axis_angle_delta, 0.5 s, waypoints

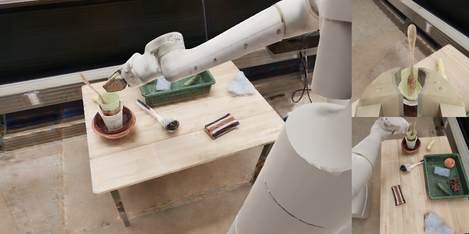R 561 263 250, 47 69 -56, 82 -57 -1, 50. Camera -108 255 754, 65 -22 -72, -31 -95 0

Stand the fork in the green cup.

position: -1.5 -2.8 3.2; rotation: -0.50 -0.74 -0.44 0.7
